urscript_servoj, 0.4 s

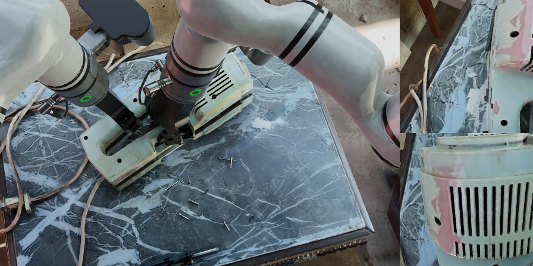R joints 90 92 -111 -43 -99 -94 295, 418 -4 72, 4 25 -97, -94 -31 -12, 16. L joints -90 -92 112 38 103 90 -152, 461 38 59, 11 -21 -97, -90 -45 -1, 33. Camera 119 21 790, 36 -10 -93, -26 -96 0
servoj([1.5649, 1.5996, -1.9447, -0.7457, -1.7243, -1.6358, 5.1524]) # right
rq_move(188) # right
servoj([-1.5682, -1.6011, 1.9478, 0.6586, 1.8062, 1.5795, -2.6557]) # left
rq_move(118) # left

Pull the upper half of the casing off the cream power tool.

servoj([1.5640, 1.5995, -1.9447, -0.7466, -1.7283, -1.6333, 5.1524]) # right
rq_move(126) # right
servoj([-1.5672, -1.5986, 1.9460, 0.6643, 1.8037, 1.5790, -2.6584]) # left
rq_move(192) # left
